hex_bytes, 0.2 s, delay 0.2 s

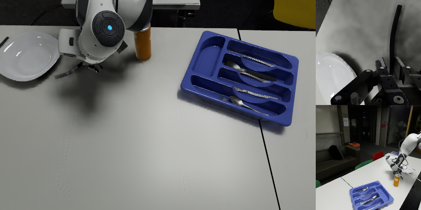R -260 574 466, -47 79 39, 61 61 -50, 20. Camera 596, 1 89 45, 100 -1 0

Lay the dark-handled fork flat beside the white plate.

8067BA83A800800800C39
